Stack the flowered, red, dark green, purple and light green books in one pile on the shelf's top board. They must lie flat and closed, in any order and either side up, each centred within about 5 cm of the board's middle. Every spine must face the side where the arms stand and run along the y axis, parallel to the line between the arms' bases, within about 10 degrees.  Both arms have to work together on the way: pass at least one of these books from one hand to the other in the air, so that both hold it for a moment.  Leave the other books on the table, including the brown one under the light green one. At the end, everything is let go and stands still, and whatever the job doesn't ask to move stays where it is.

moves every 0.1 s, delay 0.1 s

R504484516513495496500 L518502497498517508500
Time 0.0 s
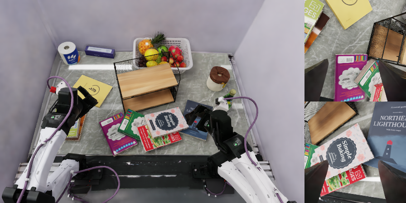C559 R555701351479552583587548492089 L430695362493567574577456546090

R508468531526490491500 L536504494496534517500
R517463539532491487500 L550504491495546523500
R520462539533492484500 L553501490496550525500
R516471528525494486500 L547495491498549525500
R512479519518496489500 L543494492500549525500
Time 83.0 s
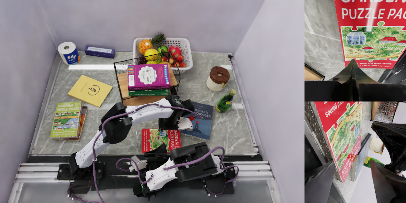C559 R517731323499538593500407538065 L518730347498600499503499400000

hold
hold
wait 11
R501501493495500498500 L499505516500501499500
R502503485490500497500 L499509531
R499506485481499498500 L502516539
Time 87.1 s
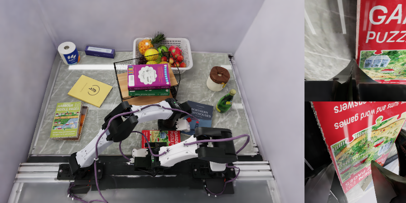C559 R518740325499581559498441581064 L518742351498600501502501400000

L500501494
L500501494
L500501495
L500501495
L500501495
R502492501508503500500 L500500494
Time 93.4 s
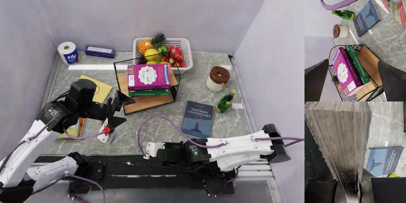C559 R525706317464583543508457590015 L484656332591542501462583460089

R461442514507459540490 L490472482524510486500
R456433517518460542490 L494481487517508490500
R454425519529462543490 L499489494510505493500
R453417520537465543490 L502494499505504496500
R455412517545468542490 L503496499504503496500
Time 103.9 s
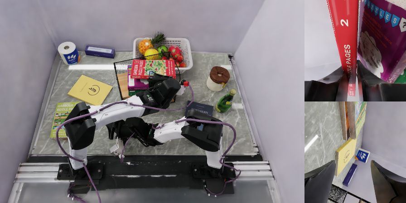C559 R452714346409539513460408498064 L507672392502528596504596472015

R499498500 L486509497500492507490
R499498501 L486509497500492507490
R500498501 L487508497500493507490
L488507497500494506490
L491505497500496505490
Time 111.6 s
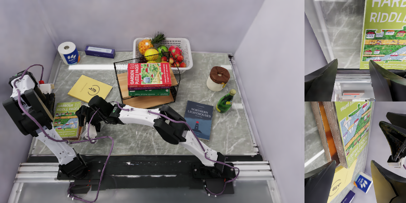C559 R417720359418557495443418498064 L374724362502600498600498506057

R493525506502500503500 L494513506503500502460
R493538506 L493519507502500502460
R497552505500500499500 L493524507502501501481
R499548503499500497500 L494525507502501501486
R499537501499500497500 L494524506
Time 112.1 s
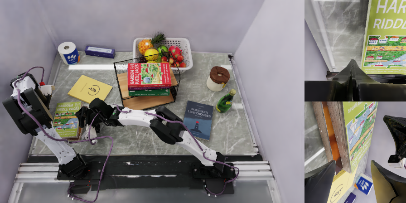C559 R415726360416554496446416497064 L373728363502600498600498506000

R497520500 L495521506
R495510500 L495520506502501502500
R495503500 L499516505
R495500501 L503514504501500501500
R497502501 L510509503
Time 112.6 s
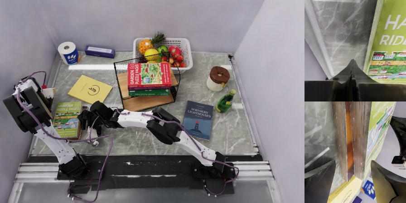C559 R415734361418556495444417499064 L373735363502600498600498507000

R497502501 L516506505
R497503500 L521504506
R498503501 L526500508
R499503501 L526496510503500503500
R500502501 L525493510504500503500
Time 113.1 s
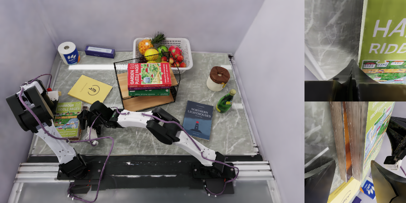C559 R415735361417556496444417498064 L378739361503600495600497507000

L524492510505500502500
L523493509505500502500
R500499501 L521494507504500501500
R499498501500500501500 L520494507504500500500
R498493501500500503500 L517494507504500500500
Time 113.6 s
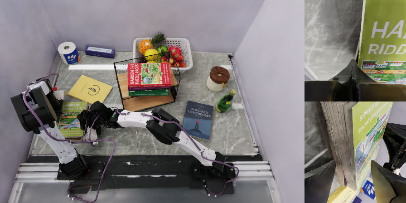C559 R415735361417556496444417498064 L384739363500600496600500506000

R497488501500500505500 L516495506504500499500
R496480500500500510500 L518495506504500499500
R496472500500499514500 L520495506503500498500
R497468499500499517500 L525495507503499497500
R499464498500499519500 L531496506503499496500
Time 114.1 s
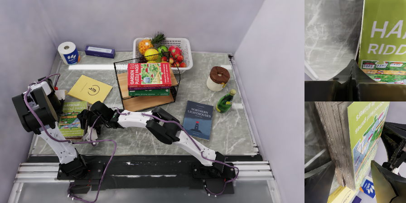C559 R415734362415552496448415499064 L384739363497600496600503507000

R501467498500499516500 L537496506503499495500
R501469497500500514500 L543496506504499494500
R500472495499499510500 L545497506503500492500
R498474492499498507500 L547497505503500491500
R496474490500497506500 L544499503502501489500
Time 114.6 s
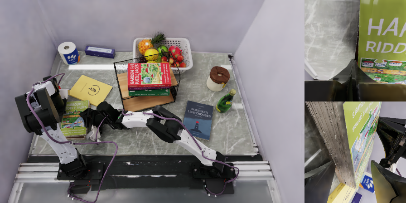C559 R417734364410544498456410500064 L388738364492600497599508506000

R496474490500497505500 L535499499501502490500
R496474490500497505500 L517494494499501492500
R496473490500497506500 L509490491498501491500
R496473490500497506500 L505483491498501491500
R496474491500498505500 L502477493499501492500
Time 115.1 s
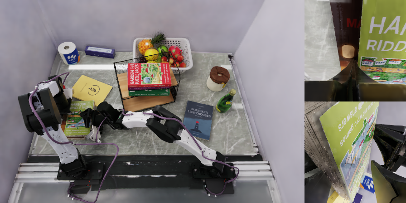C559 R417734364410544497456410501064 L393737364497600496600504505000

R495474493501498505500 L498475497500501495500
R495477495501499504500 L496475500502501498500
R497484497501499503500 L497479501
R498492498 L498480503503502500500
L499480506504502500500
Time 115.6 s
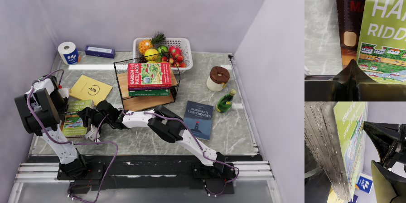C559 R416727362408540495460408500065 L392733362502600493600498507000

R500504500 L499480508505502501500
R500505500 L498480509506501501500
R501505501 L498480509507501501500
R501505501 L499482509506501501500
R501505501 L499484507506501501500
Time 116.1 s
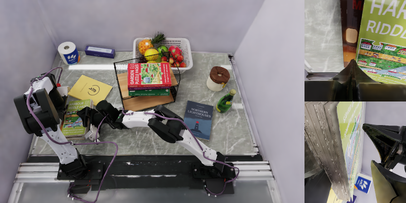C559 R416726361408539495461408500065 L391730363502600494600499507000

R501505501 L500487506505501501500
R501505501 L500488505505501501500
R501505501 L500488505504501501500
R501504501 L500488505504501501500
R501505501 L500489505504501501500
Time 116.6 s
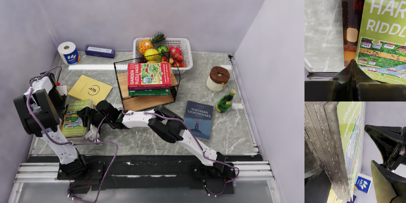C559 R416726361408539495461408500065 L391729363501600495600499507000

R501505501 L500493504503501500500
R501504501 L500497503
R501504501
R500504501
R501504501 L500502500
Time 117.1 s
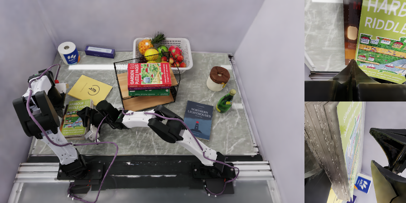C559 R416726361408539495461408500065 L391726365501600499600499506000

R501504501 L500503499
R501504501 L500503500
R500504501 L500503499
R500504501 L500503500
R500504500 L500502499
R500504501 L500502500
R500504501 L500502499
R500503500 L500502500
R500504500 L500502500
R500504501 L500502500
R500503500
R500503501
hold
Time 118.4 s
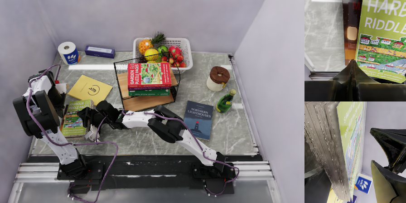C559 R416727361408539495461408499065 L391726365501600498600499506000

hold
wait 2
R499495501500501503500 L493509502502501501500
R499493501500501505500 L486518504503501502500
R499492501500500506500 L486527502503501502500
R499492500500500507500 L488533499501500501500
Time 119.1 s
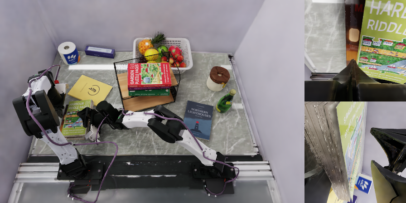C559 R416727361408539495461408499065 L390728365501600499600499505000

R501495500500500507500 L494531498
R502496500499500507500 L497527500
R502497500498500507500 L498521499501500501500
R502497500498500507500 L499517498
R504498500498500506500 L499512498500500500500
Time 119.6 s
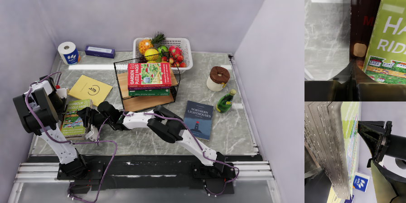C559 R415726362406534496466406498065 L388737364501600499600499506000

R506499500498499505500 L499510497
R509500500498499504500 L499509497
R512499500498499503500 L499509497
R514498501498499503500 L500509497
R514493502498500503500 L500509497
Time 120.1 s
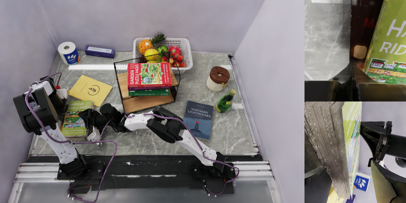C559 R417729360405532496468405498065 L388738364501600499600499506000

R511486503498500504500 L500509496
R509480505499500505500 L500508496
R506476506499500505500 L500507495498500500500
R506478506499500504500 L501505494
R505478505499500503500 L501501494
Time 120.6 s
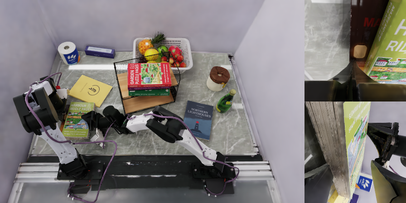C559 R420732360406532495468405498065 L388738364501600499600499506000

R505478505499501503500 L500498494
R505478505499501503500 L500495494
R505478505499501503500 L500494495
R504479505499501503500 L499492496
R501481504499500503500 L497489499500500501500
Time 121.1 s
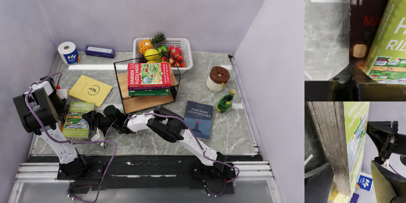C559 R421731360406533495467405499065 L388738364501600498600499506000

R500487503 L497489501
R499495500 L497491500
L498493498
R499504499 L498494498
R499503499 L498494498
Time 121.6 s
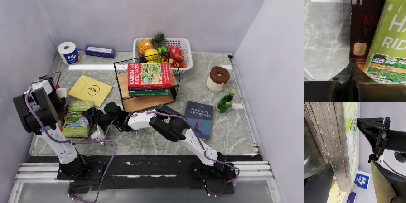C559 R421726361405530495470405500065 L388736364502600498600498506000

R499503499 L498494498
R499503499 L498494499
R499503499 L497495500
R500503500 L498495500
R500503501 L498496501
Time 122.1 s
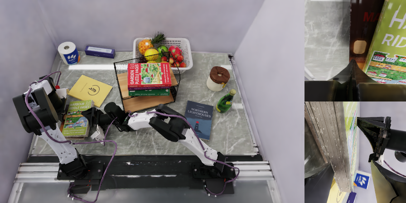C559 R421726361405530495470405500065 L388736363502600497600498506000

R500503501 L499497501
R500503500
R499503499
R500503500
R500503500
R500503501
R500503500
R500503500
R500503500
R500503500
R499502499
R499502499
R500502500
R500502501
R500502501
R499502500
R500502499 L503503499501499500500
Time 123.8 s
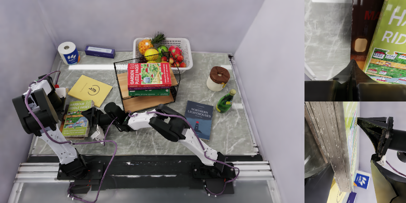C559 R421726361405530495470405500065 L388735364501600499600499506000

R500501500 L506505499
R499500500500501499500 L509506497
R499501501 L513506495
R497500501499502497500 L514504496
R496500502498503495500 L514501500
